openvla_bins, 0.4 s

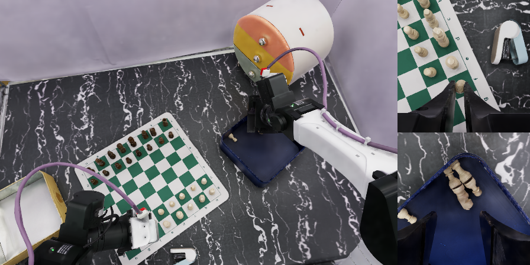R 184 -23 769, -1 -12 99, 100 0 1, 54. L -115 241 640, 80 8 59, 19 90 -38, 11. Camera 754, 0 -40 -92

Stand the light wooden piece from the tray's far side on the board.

128 133 134 125 128 126 151 127 134 134 126 129 127 0
